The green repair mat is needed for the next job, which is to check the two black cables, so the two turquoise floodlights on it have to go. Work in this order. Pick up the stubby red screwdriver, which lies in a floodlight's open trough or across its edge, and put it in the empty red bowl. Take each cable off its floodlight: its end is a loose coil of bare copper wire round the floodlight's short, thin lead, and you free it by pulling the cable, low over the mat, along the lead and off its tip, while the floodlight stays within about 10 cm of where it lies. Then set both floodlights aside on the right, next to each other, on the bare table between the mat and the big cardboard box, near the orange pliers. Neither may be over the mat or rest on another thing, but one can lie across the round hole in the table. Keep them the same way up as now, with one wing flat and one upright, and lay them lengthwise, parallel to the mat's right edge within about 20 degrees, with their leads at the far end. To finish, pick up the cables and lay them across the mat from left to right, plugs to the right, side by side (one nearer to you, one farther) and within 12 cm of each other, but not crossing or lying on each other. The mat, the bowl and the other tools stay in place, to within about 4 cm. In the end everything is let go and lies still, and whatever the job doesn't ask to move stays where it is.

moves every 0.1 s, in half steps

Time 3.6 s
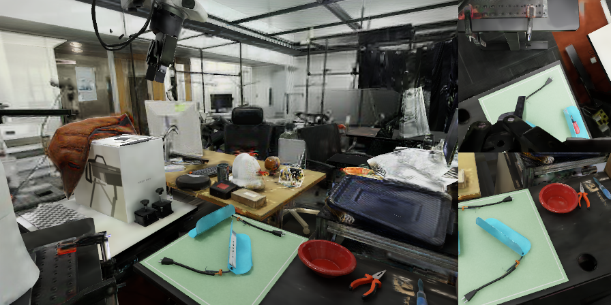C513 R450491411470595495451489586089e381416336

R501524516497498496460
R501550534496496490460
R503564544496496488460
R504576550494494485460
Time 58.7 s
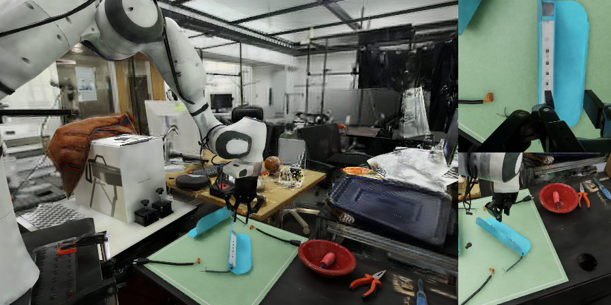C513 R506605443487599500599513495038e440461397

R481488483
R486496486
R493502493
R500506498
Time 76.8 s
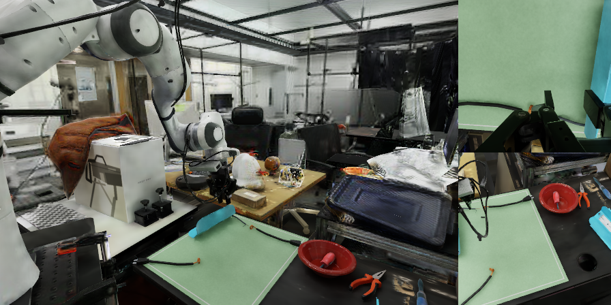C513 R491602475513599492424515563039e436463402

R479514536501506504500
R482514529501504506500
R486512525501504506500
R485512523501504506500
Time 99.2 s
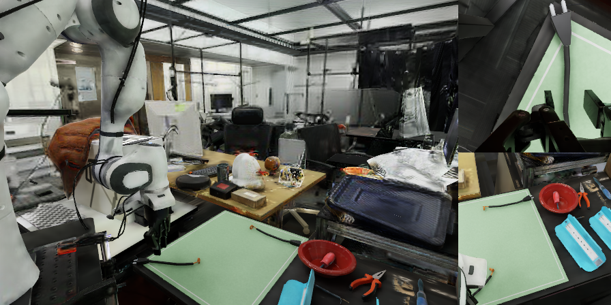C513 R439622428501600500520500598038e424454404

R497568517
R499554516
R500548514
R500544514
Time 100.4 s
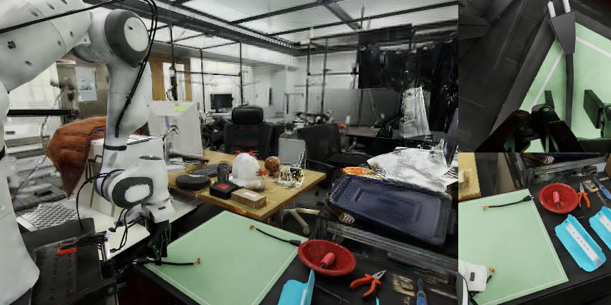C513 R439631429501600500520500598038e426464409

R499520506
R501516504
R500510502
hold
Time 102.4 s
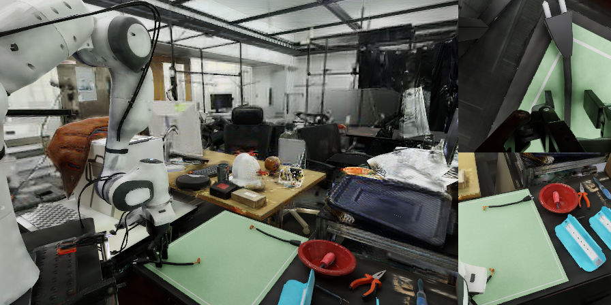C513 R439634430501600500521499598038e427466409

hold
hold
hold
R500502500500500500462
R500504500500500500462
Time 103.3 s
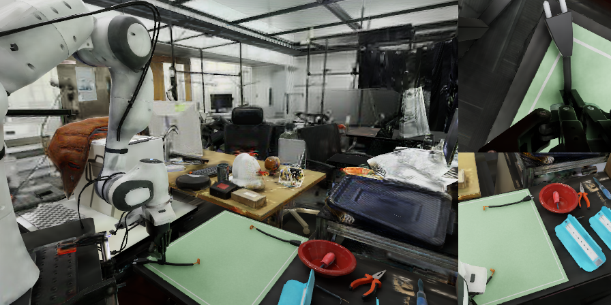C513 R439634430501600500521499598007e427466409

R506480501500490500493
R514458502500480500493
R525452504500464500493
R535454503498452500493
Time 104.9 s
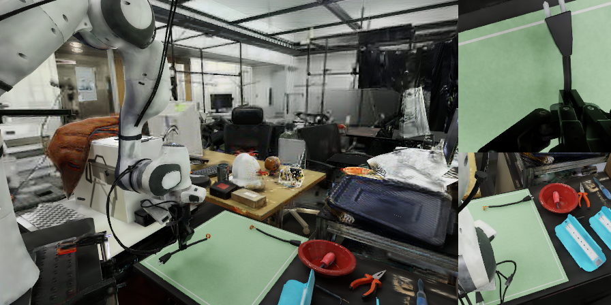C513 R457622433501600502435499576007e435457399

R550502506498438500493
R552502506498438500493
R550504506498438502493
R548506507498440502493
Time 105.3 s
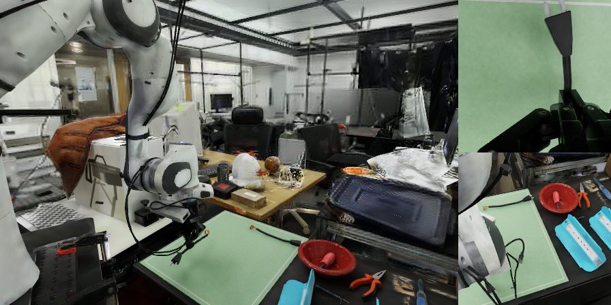C513 R463622434501600502416499554007e439457395

R548508507498440502493
R550510508498438500493
R548514509498438500493
R548516509498438500493
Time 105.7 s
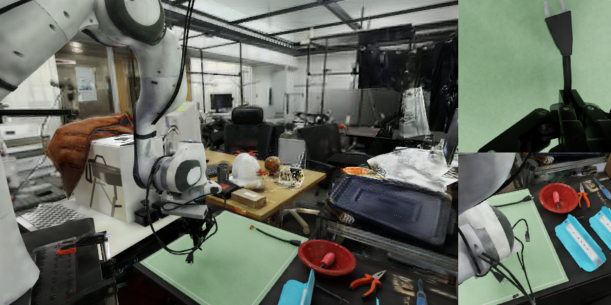C513 R469620434500600502404500529007e443457391

R548518509498438500493
R550520510498438500493
R550520510498438500493
R550522510498438500493
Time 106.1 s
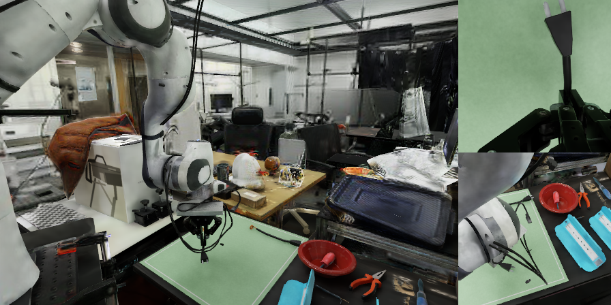C513 R475620435500600501400500500007e447459387

R550524510498440502493
R550528510500440502493
R552530510500438500493
R552532510500438500493
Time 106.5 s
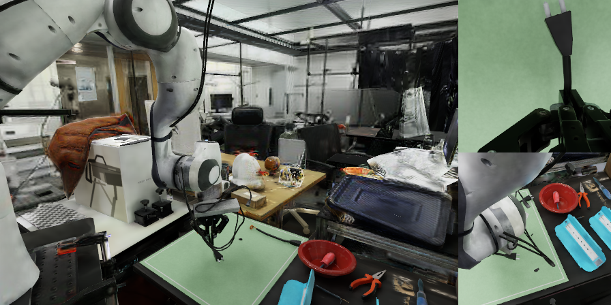C513 R481621436499600501404499472007e452461383

R552534510500438500493
R551534512500440500493
R553536512500440500493
R553536512500440500493
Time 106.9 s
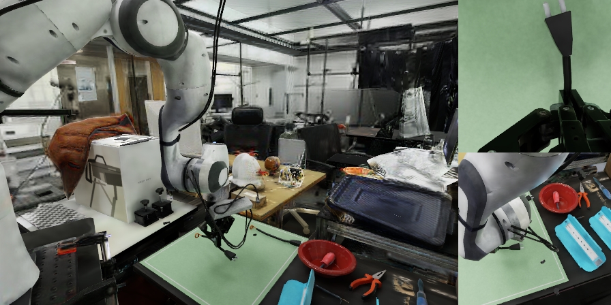C513 R486623437499600501416499446007e456465380

R542532510500456500493
R532536509500468500493
R523540506500476500493
R519540505500480500493
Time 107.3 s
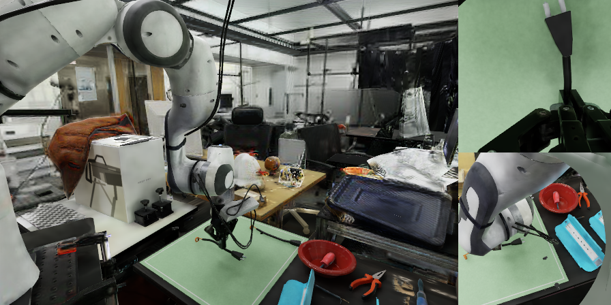C513 R490626437498600500424499435007e459469378

R517540505500484500493
R519540505500486498493
R519538503500486498493
R521538503500486498493
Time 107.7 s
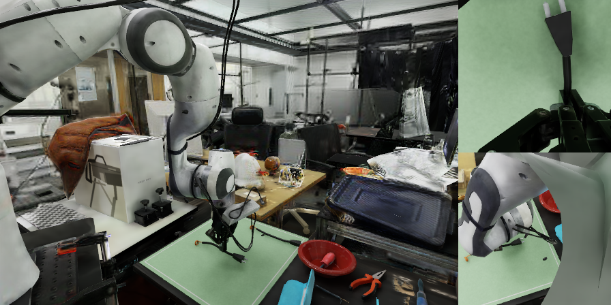C513 R490629438498600501427499431007e460472379

R518532501500488498493
R518526499500490498493
R516522499500492498493
R516520497500492498493
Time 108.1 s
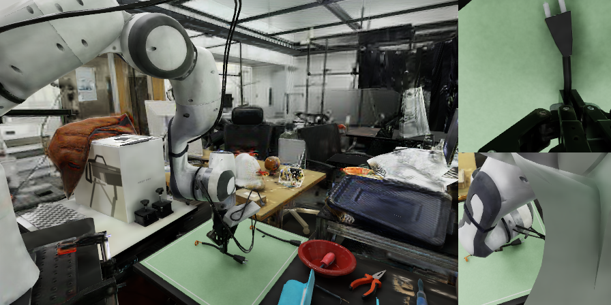C513 R491631438498600501429499430007e460474379

R516518497500492498493
R514518498500494498493
R512516498
R508514499
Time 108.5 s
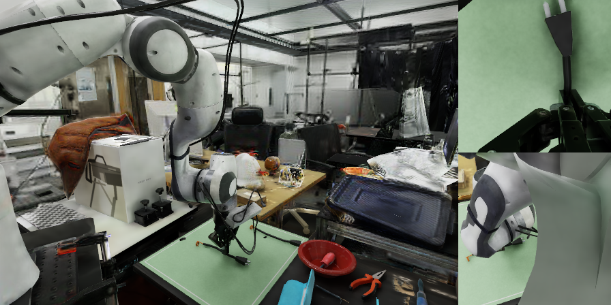C513 R492632438499600500430500428007e461475379

R504508501
hold
R499498504
R496494503
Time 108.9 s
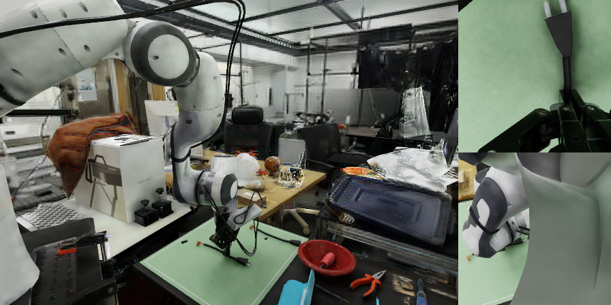C513 R493633438499600501431500428007e461477378

R496496501
R498496498
R497496496
R497496496
R497496496
R497496496
R497496496
R497496496
R497496496
R497496496
R499496496
R499496496
R500496498
hold
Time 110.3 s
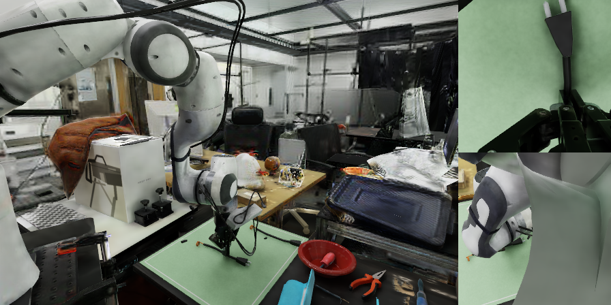C513 R492633438499600501431500428007e461477378

hold
hold
hold
hold
hold
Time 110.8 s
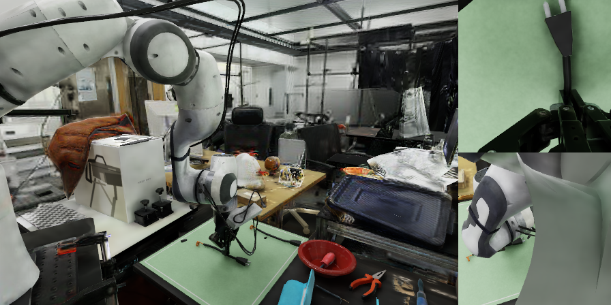C513 R492633438499600501431500428007e461476378

R502502500500500500517
R502502500500500500517
R502502500500500500517
R502502500500500500507
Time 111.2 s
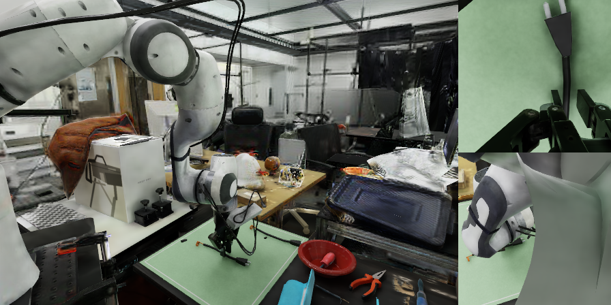C513 R492633438499600501431500428024e461476378

R504464501
R504428501
R533402515502498500500
R559388525504496497500
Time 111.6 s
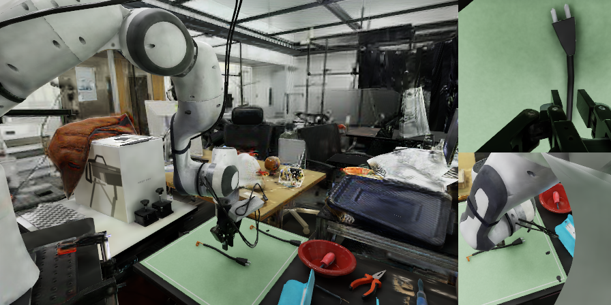C513 R496625440500600501430501428024e461472376

R576406530506494497500
R580432534506494497500
R579458538506494499500
R582482544508494499500
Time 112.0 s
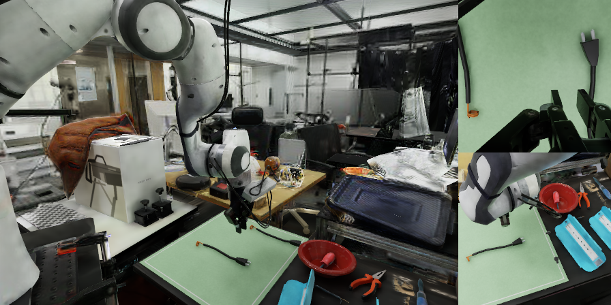C513 R508612443504600503432505427024e460466373

R585496551508492499500
R590508555510492500500
R592520558510494500500
R592526558512494500500
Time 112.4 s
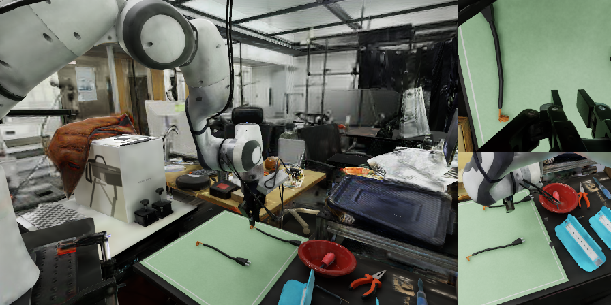C513 R520609448507600505434509425024e462470373

R586528555510494500500
R571528549510494500500
R560526543508496501500
R551524539509496503500
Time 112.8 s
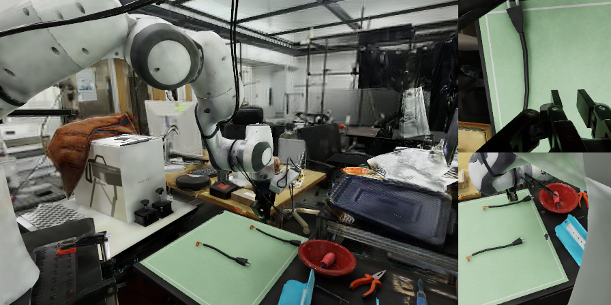C513 R530610452509599508436512424024e464477374

R544522535509496503500
R538520532507496503500
R531520529507498503500
R526520526507498503500
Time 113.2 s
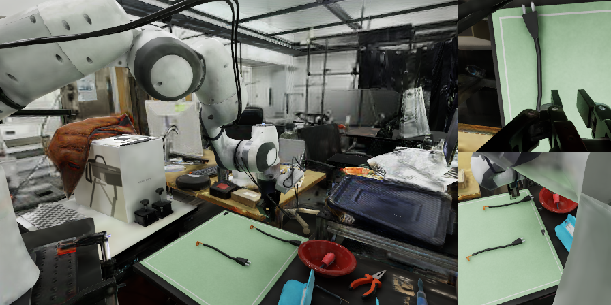C513 R535610455509599510436513424024e464481374

R524520525507498503500
R524520525505496503500
R522520523505496503500
R518520521
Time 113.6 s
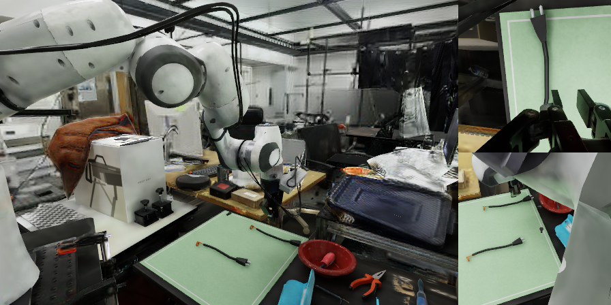C513 R538610456510599510437514424024e465484375

R511520520
R507520517
R504518515
R503518516
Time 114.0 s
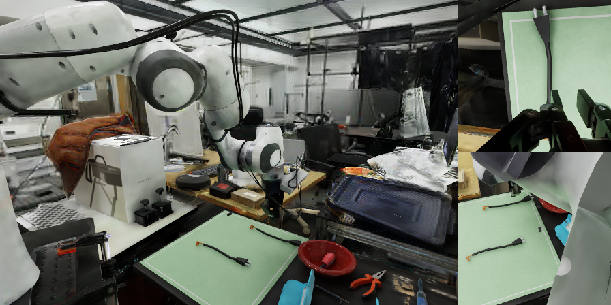C513 R538611457509599511437514424024e465486375

R504516514
R504510512
R505504507
R505500503
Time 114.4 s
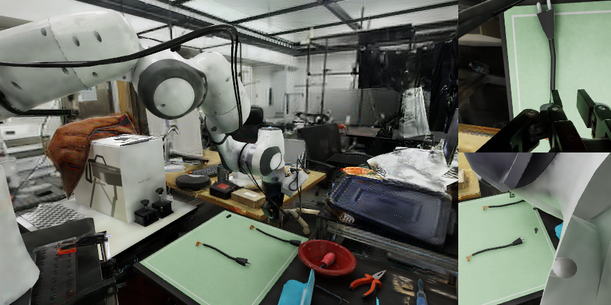C513 R539613458508599512437514423024e465489376

R502496500
R500496498
R497496496
R497498496
R497498496
R497498496
R497498496
R497498496
R497498496
R497498496
R497498496
R497498496
R497498496
R497498496
R497498496
R497496496
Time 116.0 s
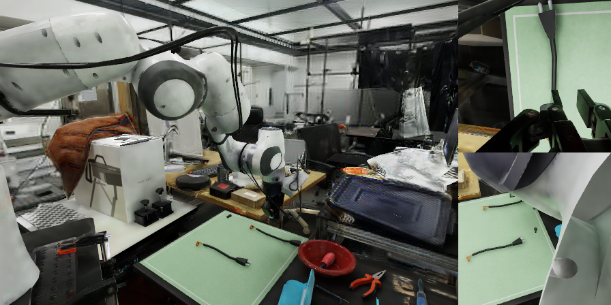C513 R539613459508599512437514423024e465489376

R500496498
R502496498
hold
hold
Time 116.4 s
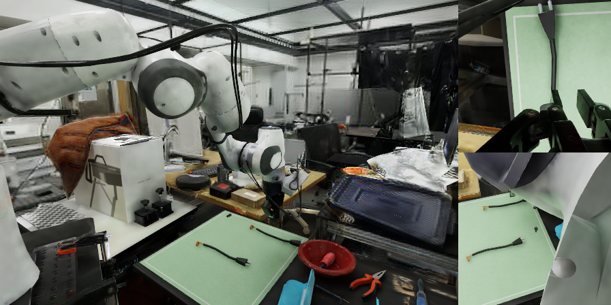C513 R539612458508599512438514423024e465489376

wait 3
R503530508
R508558513
R508564515
R516576522
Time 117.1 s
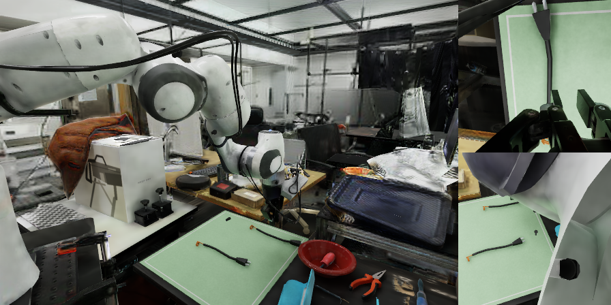C513 R538617458507599511437513423024e465491376

R520576525
R522572527
R524566525
R524558523
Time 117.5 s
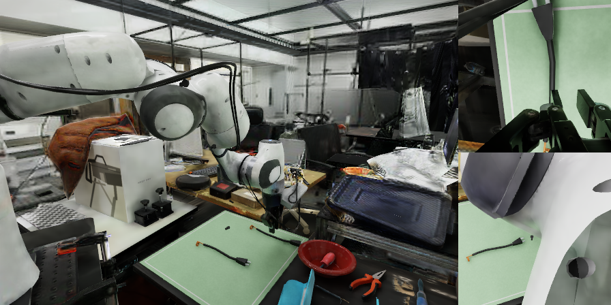C513 R538625459507599512437513424024e464499378

R521546519
R521540517
R518536513
R518536513
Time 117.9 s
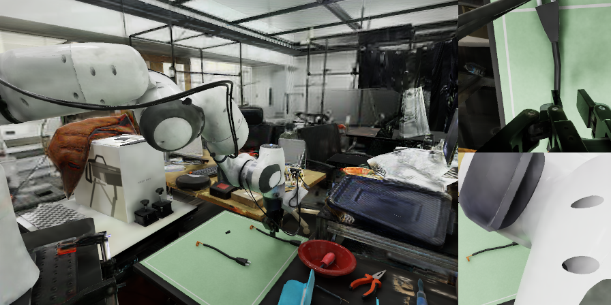C513 R539628460507599512437514424024e463505380

R516536512
R514538512
R514534510
R513530508
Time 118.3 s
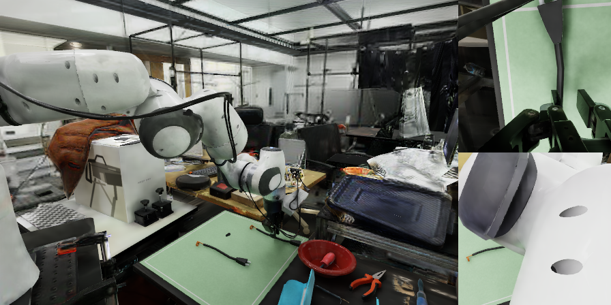C513 R540631461507599512437514424024e462508381

R511524508
R511520506
R511518506
R509516507
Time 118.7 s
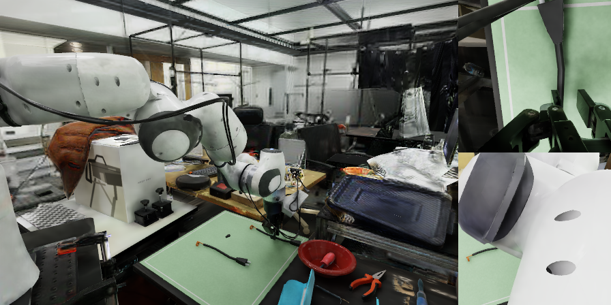C513 R539632461506599512437513423024e461510381

R513512506
R517504505
R521496503
R518496499
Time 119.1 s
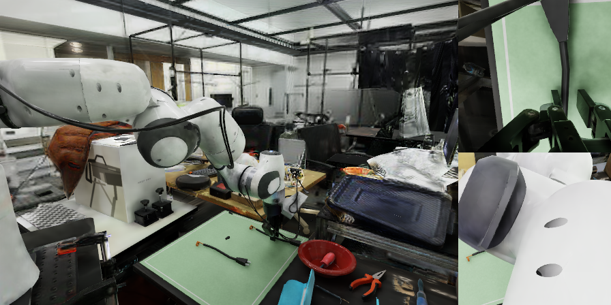C513 R540634462507599512438514423024e460513382

R512496498
R508496497
R504496497
R502496498
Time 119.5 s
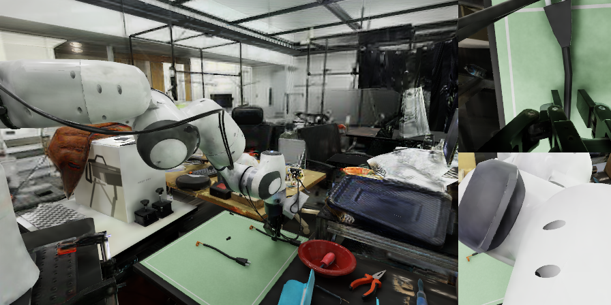C513 R541634462508599512437515423024e460514382

R500496500
R500496500
R500496500
R500496500
R500496500
R500496500
R500496500
R500496500
R500496500
R500496500
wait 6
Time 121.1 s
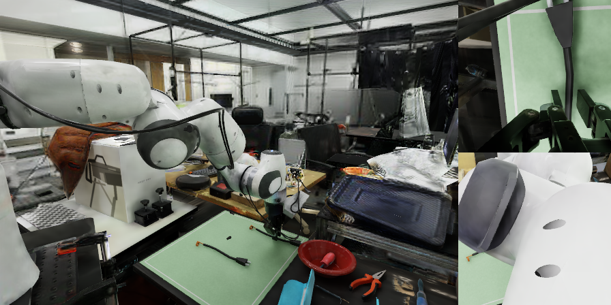C513 R542633462508599512437515423024e460514382

R498500498500500500476
R498500498500500500476
R498500498500500500479
R500500498500500500490
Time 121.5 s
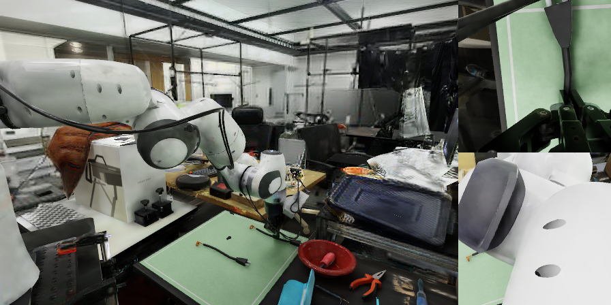C513 R541633462508599512438515423007e460513382

R500500498500502500493
R502500498500502500493
R482470491500500500493
R463440486
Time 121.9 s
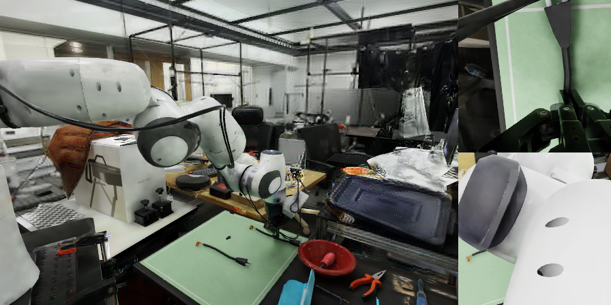C513 R541633462508599513437515423007e461511382

R438434478
R418436469
R403446461
R420464466
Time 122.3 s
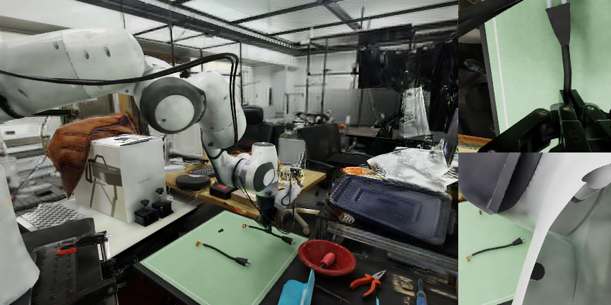C513 R532625459507599513437514424007e464495379

R416476467
R414482471
R405486475501496496493
R426486483501496496493
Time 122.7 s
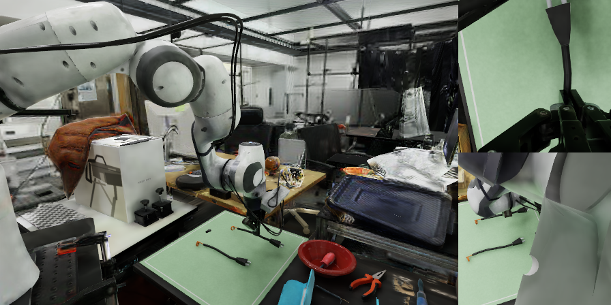C513 R519625454506599512437513424007e464484377

R425492486501496496493
R430496491501496494493
R430500495501496494493
R433502501501496494493
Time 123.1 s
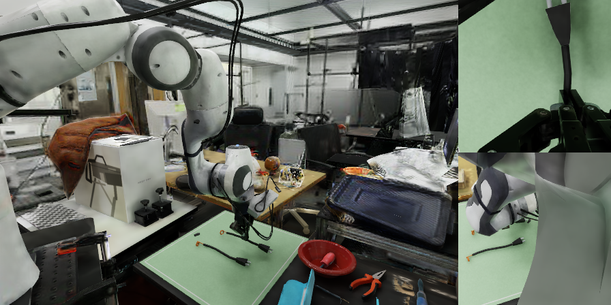C513 R509626449506599511437513424007e462478377

R455496509501496496493
R470502517501494496493
R483508521503494493493
R490514524503494493493
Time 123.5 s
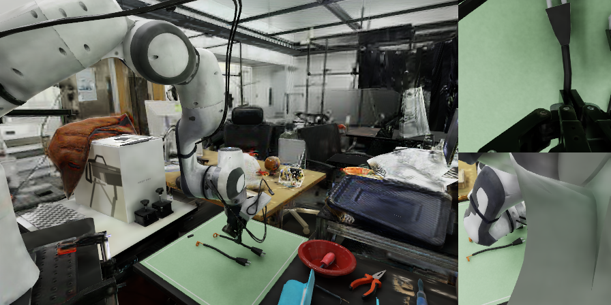C513 R504627447506599511437512423007e461477379

R490516526503496493493
R491518530503496495493
R493518532505496495493
R493522533505494495493
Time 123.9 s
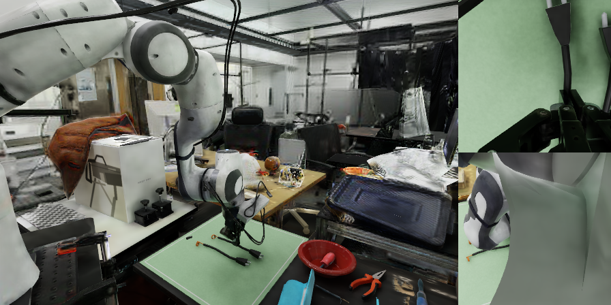C513 R502629446506599510437511423007e460477380

R493524533505494495493
R495524533505494495493
R497520535505494495493
R500514536505494495493
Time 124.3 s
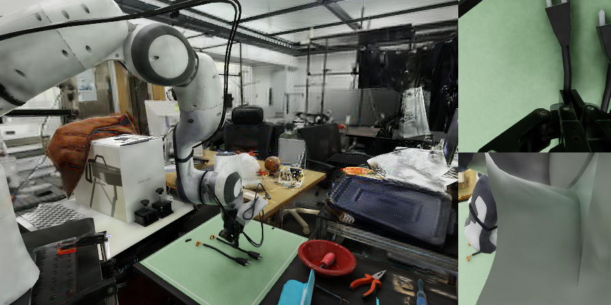C513 R501631445506599510437511423007e460478381

R502512538505496495493
R502510538507496495493
R502510538505496495493
R503510534505496495493
